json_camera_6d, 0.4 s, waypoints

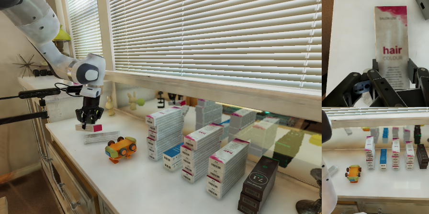R -360 95 885, -21 94 25, 60 -8 80, 45. Camera 388, -2 -96 -28
{"arm": {"position": [-0.360, 0.095, 0.885], "rotation": [-0.775, -0.319, 0.545, 0.595, -0.081, 0.800], "gripper": 0.045}}

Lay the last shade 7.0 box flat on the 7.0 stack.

{"arm": {"position": [-0.281, 0.019, 0.755], "rotation": [-0.804, -0.346, 0.483, 0.548, -0.119, 0.828], "gripper": 0.005}}
